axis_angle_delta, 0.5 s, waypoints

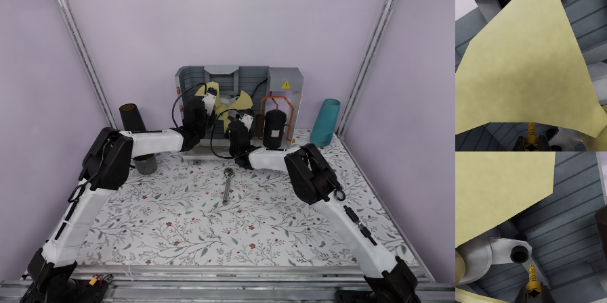R 612 -50 150, 100 -4 -5, -5 -91 -41, 13. L 616 92 237, 100 -1 -1, -1 -90 -44, 13. Camera -176 -38 661, 77 4 -64, 4 -100 -1

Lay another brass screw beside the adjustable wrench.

right position: 0.0 0.2 1.8; rotation: 0.66 -0.75 -0.03 2.4; gripper: 0.8
left position: -0.3 0.1 0.6; rotation: -0.51 -0.85 0.15 0.3; gripper: 0.9
